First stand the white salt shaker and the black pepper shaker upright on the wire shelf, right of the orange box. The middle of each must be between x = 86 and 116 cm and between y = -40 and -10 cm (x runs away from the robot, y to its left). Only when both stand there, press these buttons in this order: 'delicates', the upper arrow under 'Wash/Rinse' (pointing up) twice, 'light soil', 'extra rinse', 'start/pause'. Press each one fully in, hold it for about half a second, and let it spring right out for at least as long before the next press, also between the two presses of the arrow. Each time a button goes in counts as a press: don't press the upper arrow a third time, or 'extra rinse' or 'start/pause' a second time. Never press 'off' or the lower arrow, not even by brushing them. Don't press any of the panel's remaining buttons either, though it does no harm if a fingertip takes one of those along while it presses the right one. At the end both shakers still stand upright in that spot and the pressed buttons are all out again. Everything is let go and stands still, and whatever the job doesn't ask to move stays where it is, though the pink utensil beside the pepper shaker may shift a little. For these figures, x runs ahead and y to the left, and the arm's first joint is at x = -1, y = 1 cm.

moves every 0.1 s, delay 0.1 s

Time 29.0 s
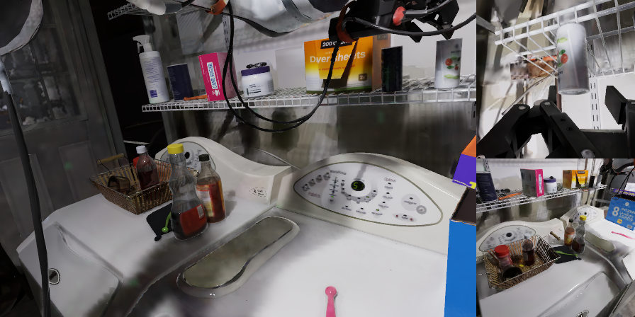C516 R587497402573558536456499590054e439472326

R397608502496491505460
R403613508497491504460
R415594514498491500460
R426573519499492497460
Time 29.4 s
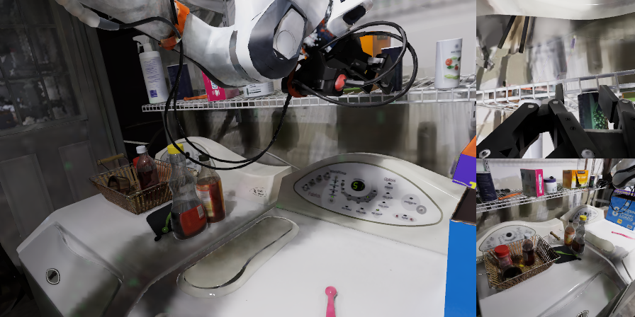C516 R564528408567562542448498585032e429463325

R433560524500493496467
R438556527501493496477
R442555530502492496486
R446557531502492496495
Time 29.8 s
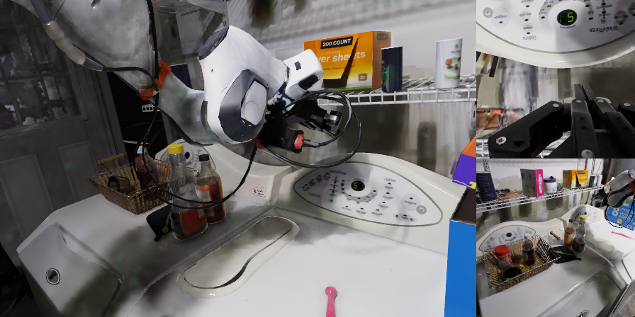C516 R545546420564560547441500581000e427465333

R460559530503494497500
R471559530503495496500
R490553526502496495500
R505547523502497495500
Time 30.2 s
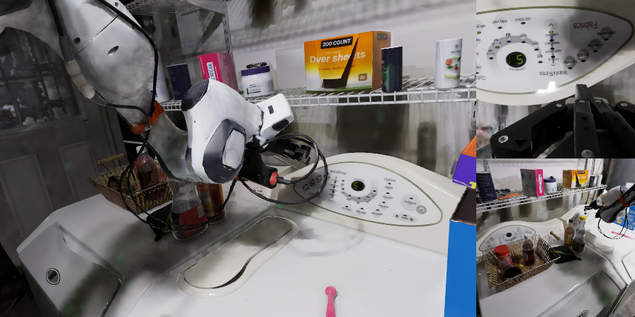C516 R533565432561559553436498577000e428471343

R516533516501499495500
R520521511501499494500
R515508506501500495500
R510500502501499495500
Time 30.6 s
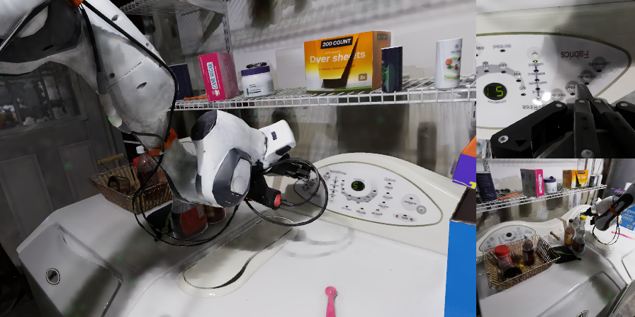C516 R536575437561558553435498576000e433478349

R505496498501499496500
R503495496501499496500
R501496495501499496500
R501497494500500496500
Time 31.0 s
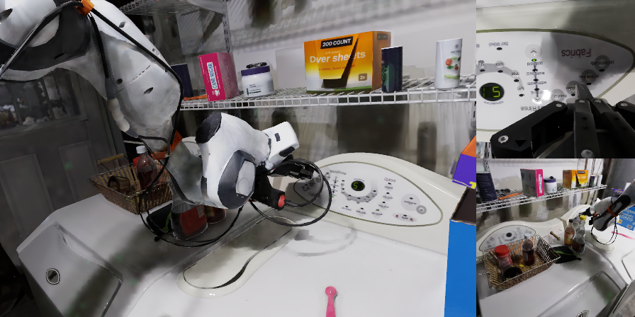C516 R538575438562557554435498576000e434481351

R500499494
R499500495
R497500497
R496500498
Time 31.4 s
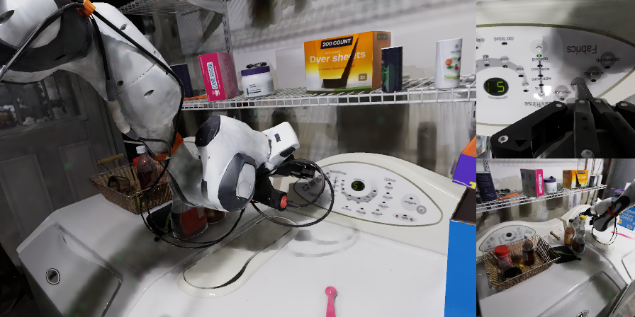C516 R539574437564555554435500576000e434481351

R497500498
R498499498
R499499498
R499498499
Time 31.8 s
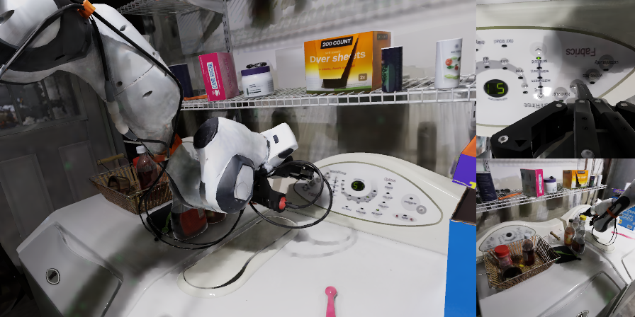C516 R538575437564555554435501576000e434481351

R499498499
R499498499
R499498499
R499498499
R499499499
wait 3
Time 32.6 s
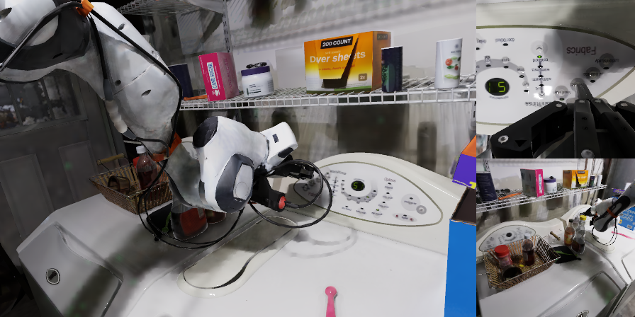C516 R538574437564555554435500576000e433481351

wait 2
R508506507
R517512514
R519514517
R521515519
R520515518
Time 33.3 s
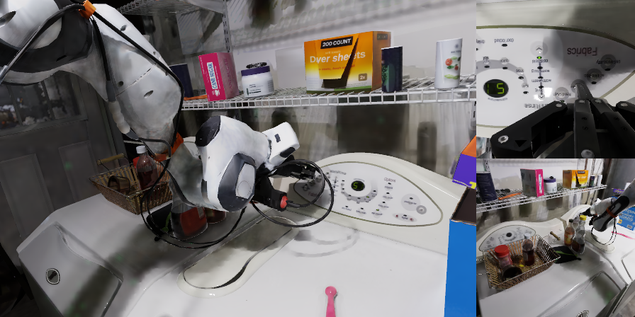C516 R540575438564556553435501576000e434482352

R519515517
R516513515
R515511512
R512508510
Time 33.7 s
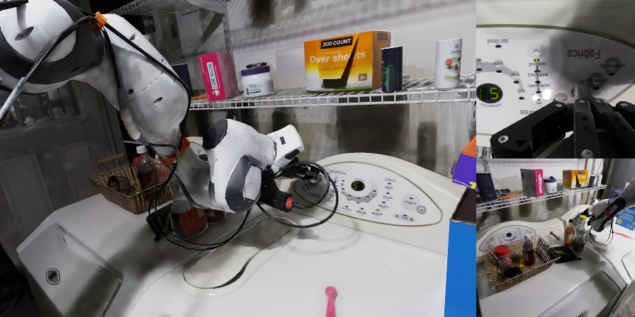C516 R542577440564556553435502576000e436485354

R511507508
R510506507
R509507507
R503503502
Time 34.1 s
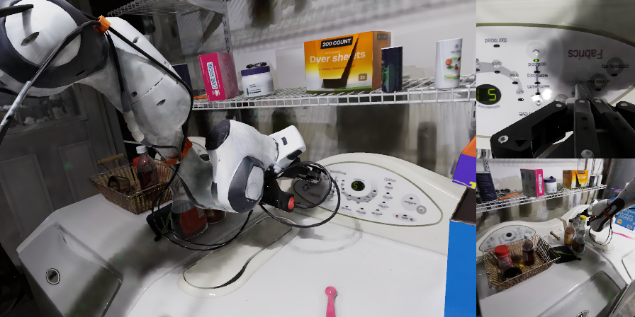C516 R544578441564556553435502576000e436486354

R497498497
R494494491
R493490485
R502487477501502501500
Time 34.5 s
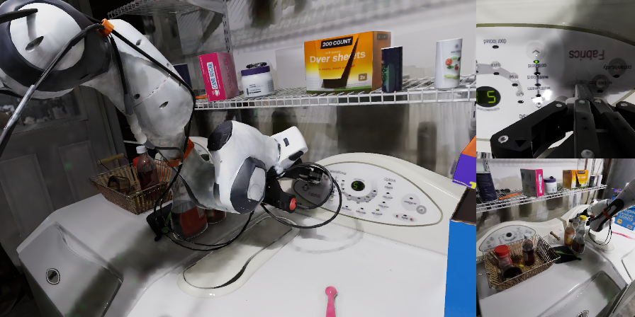C516 R544579441564556553435501576000e437487354

R510484470501504501500
R516486473501504500500
R518490479500503501500
R512495491
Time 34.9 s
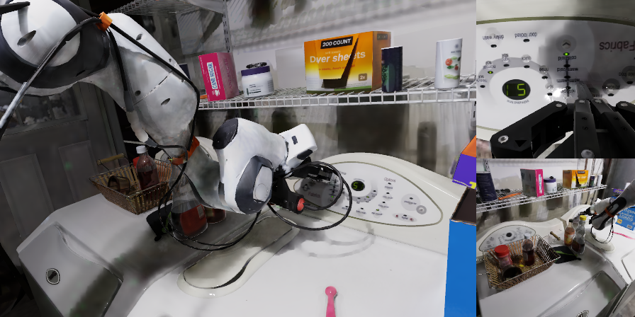C516 R551576434567555551439501579000e439486351

R508499502
R505501508
R504504511
R503505509
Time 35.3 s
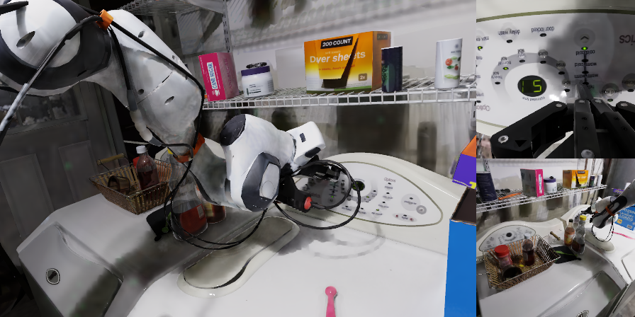C516 R553575433567556550440500580000e440486350

R503505507
R502504506
R502504506
R502504506
R502504506
R498501502
R494497498
R492496496
R491495495
R491495495
R491495495
R491496495
R492496496
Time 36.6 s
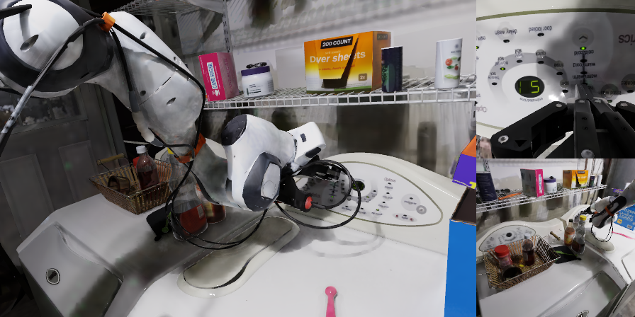C516 R554576434566556550440500580000e440487350

R495498499
R499500502
R501502505
R503504507
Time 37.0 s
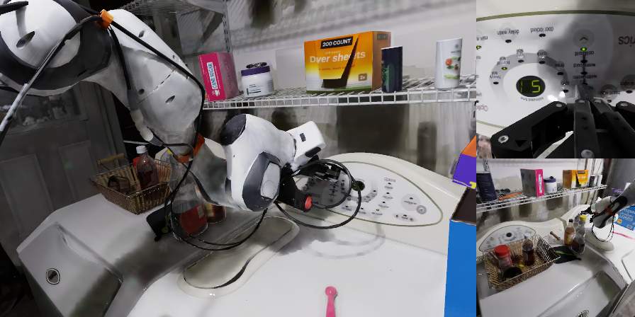C516 R553576433566556550439501579000e440486350

R504504507
R505505507
R506504507
R506504507
R506504506
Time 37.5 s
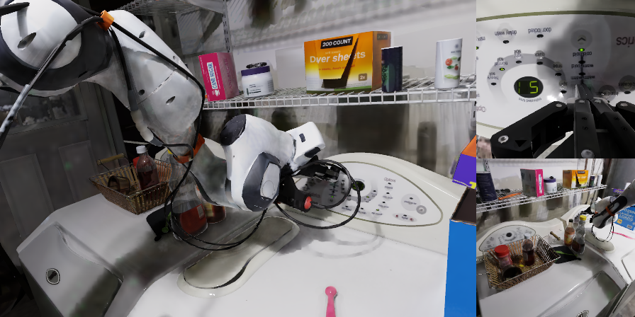C516 R553576434566556550439501579000e440486350

R505504506
R501500502
R496497497
R493496490
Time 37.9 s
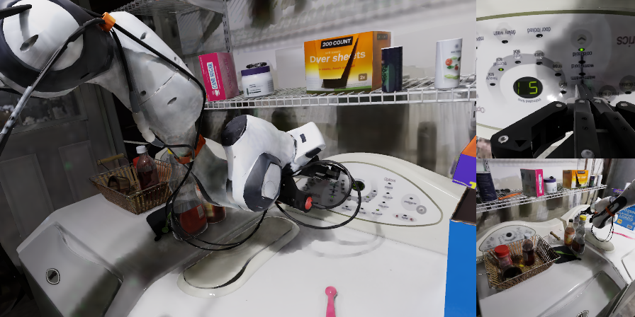C516 R553576434566556550439501579000e440487350

R491495484501501500500
R495501472501503500500
R498508463500504500500
R506516456500505500500
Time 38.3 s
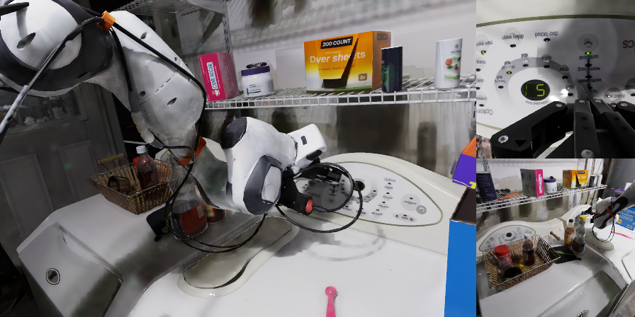C516 R554578429567556549440500580000e441487349

R512522452500506500500
R514521462500506500500
R515520474500504499500
R509513488
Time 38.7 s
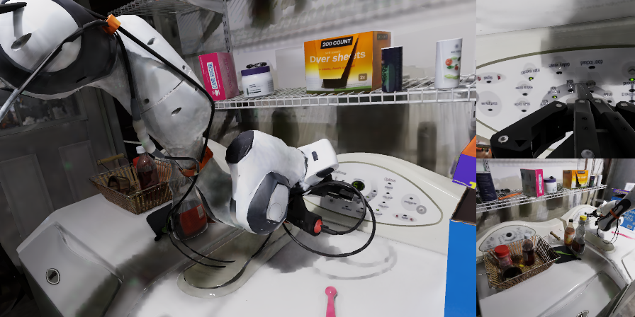C516 R558584417568558545445500584000e444488346

R505505498
R503499502
R502497502
R502496501
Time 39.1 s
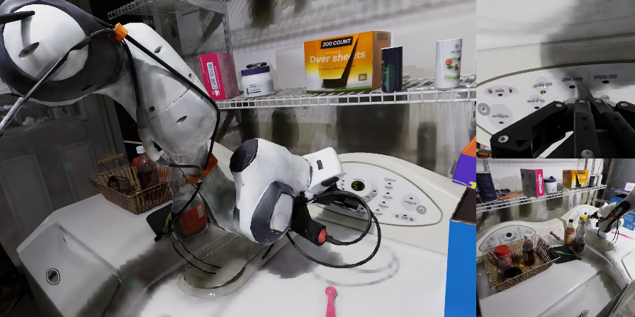C516 R559586416569558544446500584000e445490346

R501497501
R501498501
hold
hold
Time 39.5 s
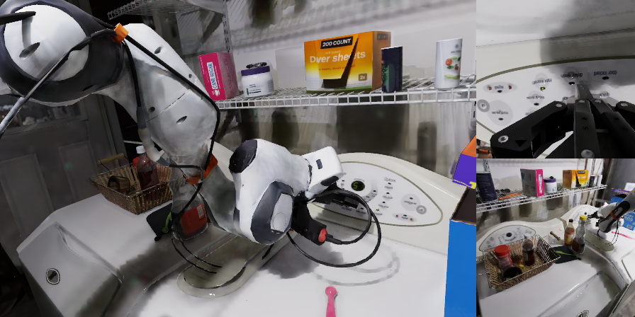C516 R559586416569556545446500584000e445490346

hold
hold
hold
hold
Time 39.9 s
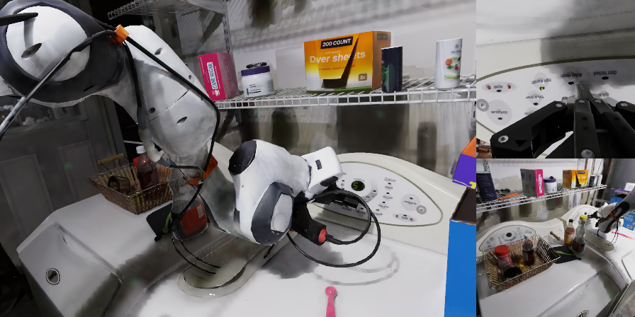C516 R560586416570556545446500584000e445491347

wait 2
R503502502
R505504505
R507505507
R508507508
R507506507
R506506505
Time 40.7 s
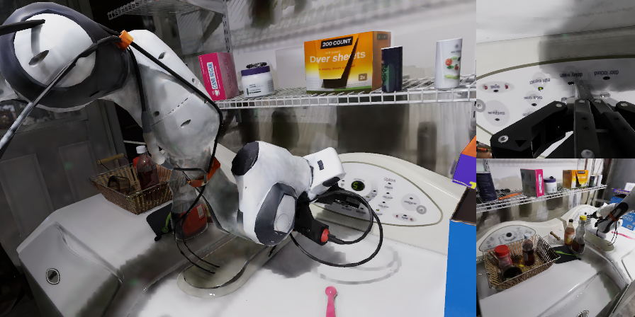C516 R561586418570555545446500584000e446492348

R504504504
R504504503
R504504503
R504504503
R500501499
R495498495
R494495489
R493493483500502502500
R504492472500504501500
R514491462500505501500
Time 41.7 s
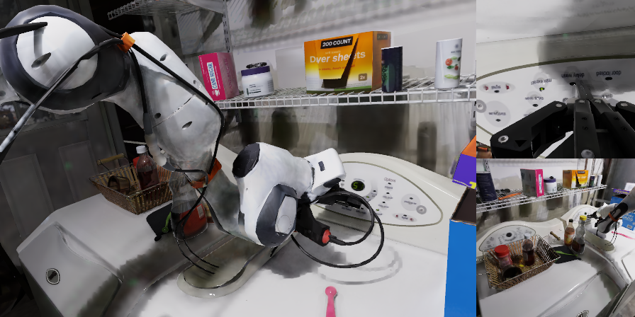C516 R562586416571555545447500584000e447492347

R522494464500506501500
R526497470500505501500
R521500486500503501500
R515504500
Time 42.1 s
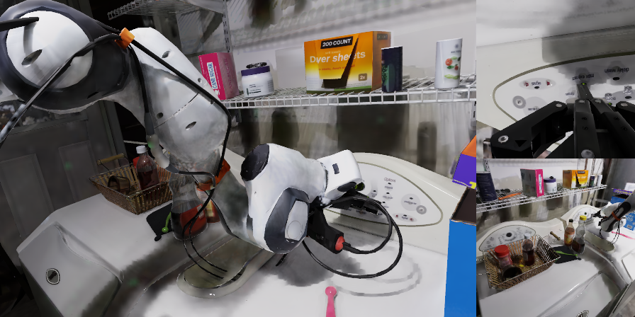C516 R569584406574554541452500587000e448493345

R511508508
R509509511
R507508509
R505507507
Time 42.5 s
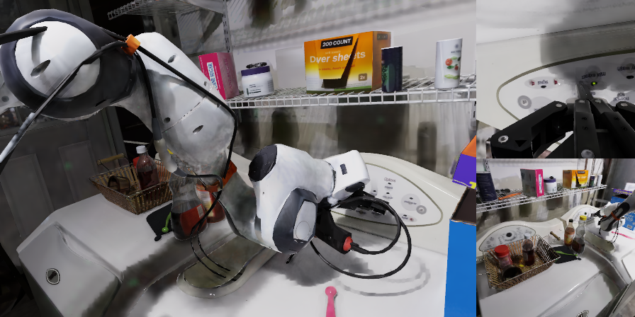C516 R572586408574553541452500588000e450495345

R503505505
R500500500500500500500
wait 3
R497499498499500501500
R495498496499500503500
R494495490
R493491485
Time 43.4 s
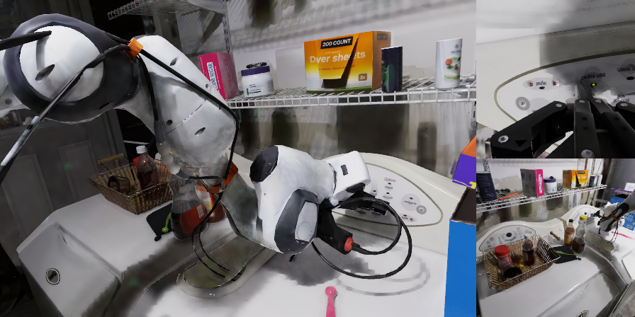C516 R572586408574553541452500588000e450495345

R504485477499502502500
R514481470500504501500
R522483474500505501500
R526488480500504501500
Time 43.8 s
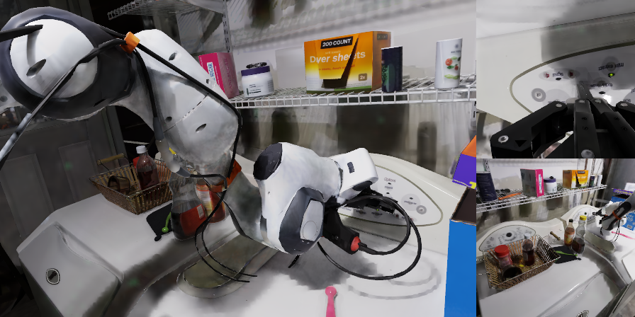C516 R576582403576552539454500589000e451494343

R522495492499503502500
R517501502
R512507507
R510510509
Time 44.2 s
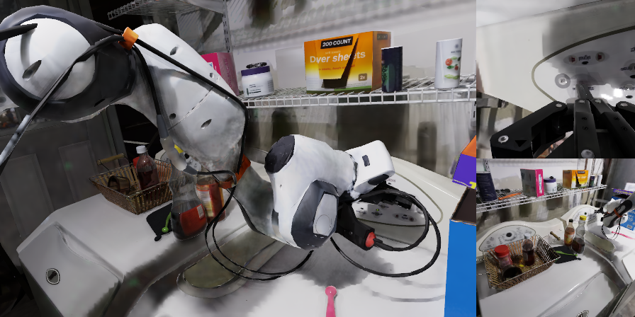C516 R582580400577552537456501590000e452495341

R508509507
R506507505
R505505503
R504505502
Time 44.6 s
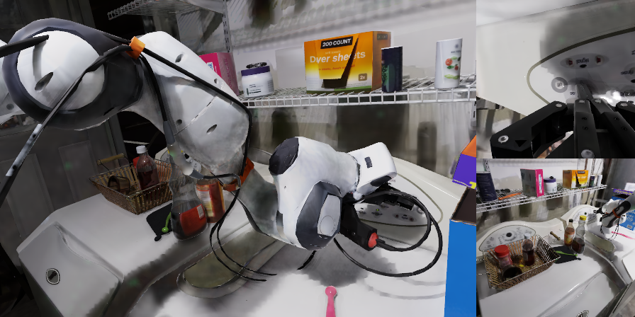C516 R583581401577552537456501590000e452497342

R504505502
R504505502
R500501498
R496498494
R489494492
R483491490
R472484488499500503500
R462479486499500504500
R455476485498500505540
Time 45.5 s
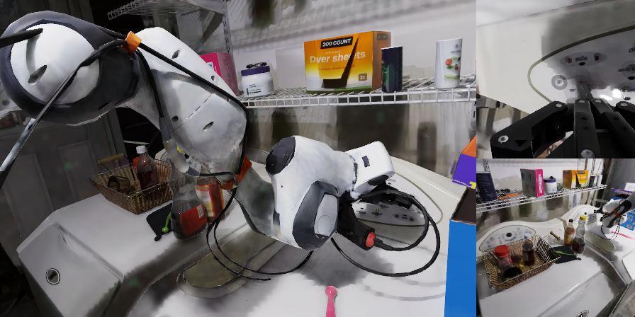C516 R580579401577551538456500590000e451493341

R450474483497499506540
R451476483497499506540
R453479483497499506540
R461486485496499506540
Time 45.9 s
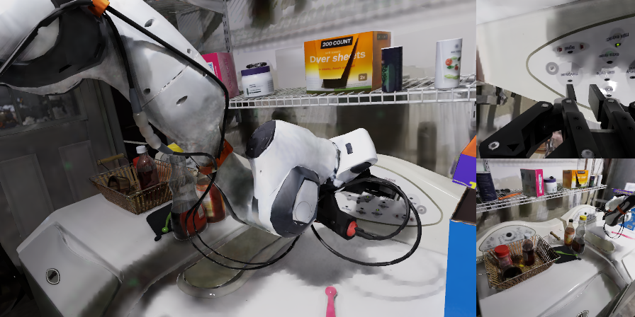C516 R571572398576553538456499590029e445484339

R467491487496499506540
R475496490496499506540
R481499491496499505540
R485500493496499504533
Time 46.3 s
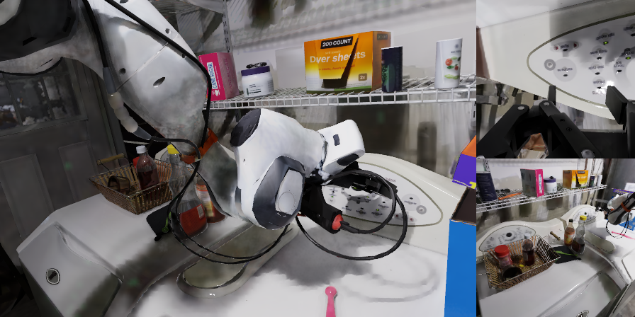C516 R566569397574555538456499590060e442479337

R487501494496499504524
R487501495496499503516
R488500495497499503507
R489498496497499502500
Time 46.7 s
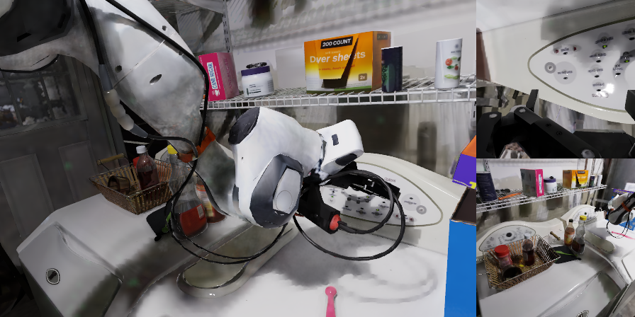C516 R565570396574557537456499590089e441477337

R492498496498499502500
R495499498
R498500499
hold
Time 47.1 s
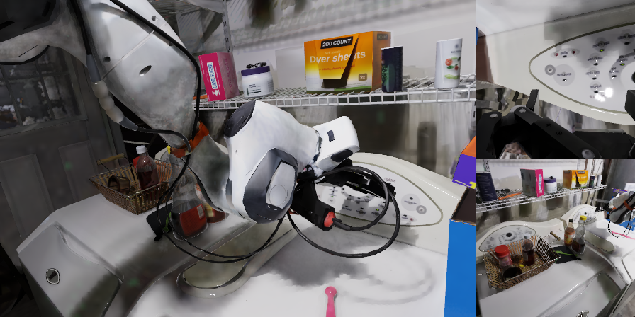C516 R562569395572559536455500589088e439475336

R502502501
R502501501
R503501502
R503501501
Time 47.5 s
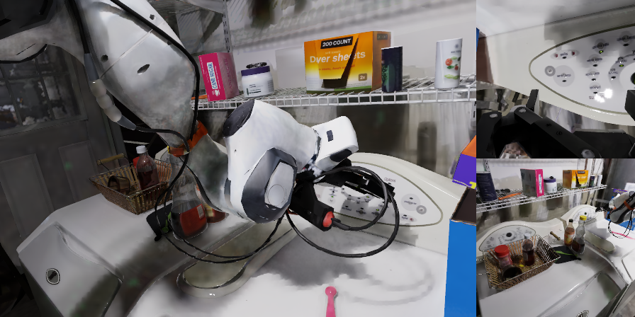C516 R562569395572559536455500589088e439475335

R503501501
R503500501
R503500502
R503500502
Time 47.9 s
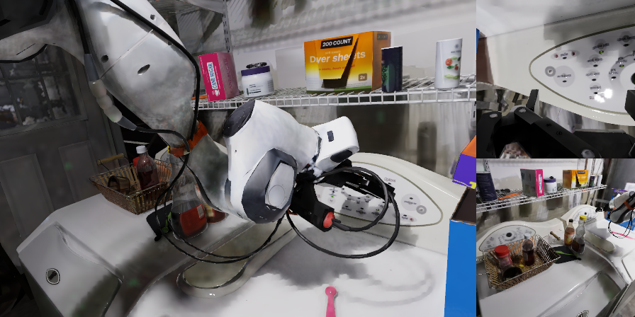C516 R562569395572559536455500589088e439475335

R503500502
R503500502
R503501501
R502501501
R502501501
hold
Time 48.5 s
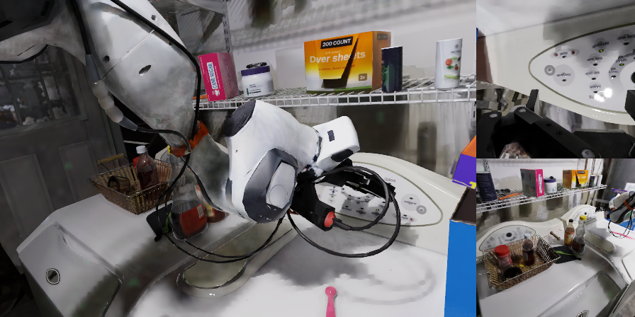C516 R563569395572559536455500589088e439475335

hold
hold
hold
hold
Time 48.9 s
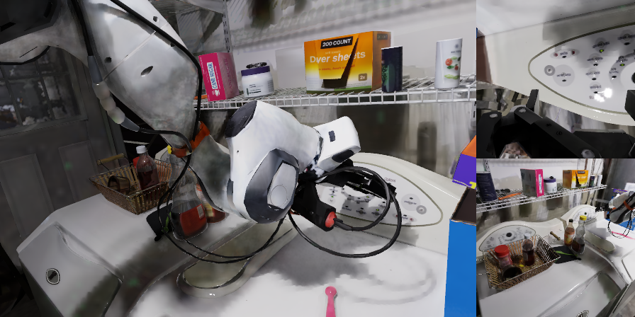C516 R563569395572559537455500589088e439475335

hold
hold
hold
hold
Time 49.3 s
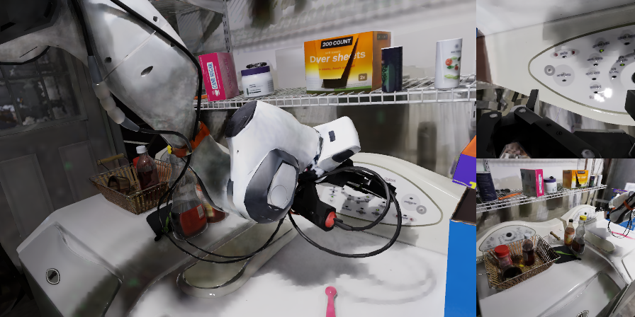C516 R563569395572559537455500589088e439475335

hold
hold
hold
hold
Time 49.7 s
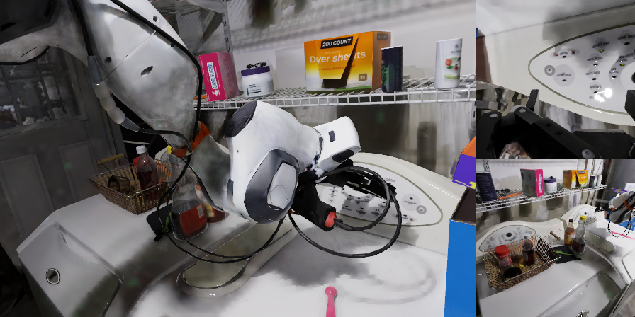C516 R563569395572559537455500589088e439475335

hold
hold
hold
hold
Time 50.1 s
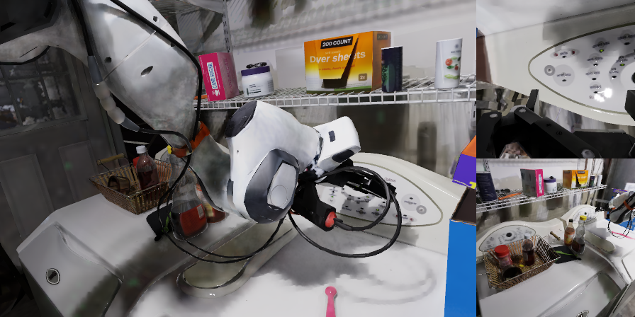C516 R563569395572559537455500589088e439475335

done
